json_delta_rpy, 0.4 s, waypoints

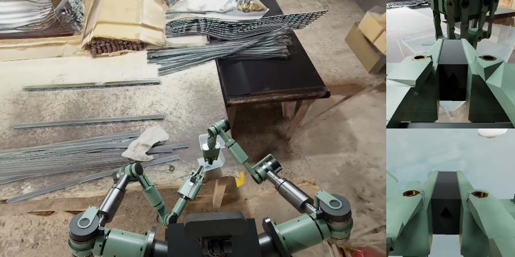R 480 -65 23, -1 -1 -100, 10 -99 1, 0. L 415 -3 79, 85 -51 -12, -51 -86 1, 0. Camera -117 48 1321, 55 -1 -84, -6 -100 -2

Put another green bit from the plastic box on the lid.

{"right": {"position": {"x": 12.6, "y": 3.2, "z": -0.2}, "rotation": {"roll": -0.1, "pitch": -0.1, "yaw": 0.2}}, "left": {"position": {"x": -0.8, "y": 0.1, "z": -2.4}, "rotation": {"roll": 0.7, "pitch": 0.7, "yaw": -0.2}}}
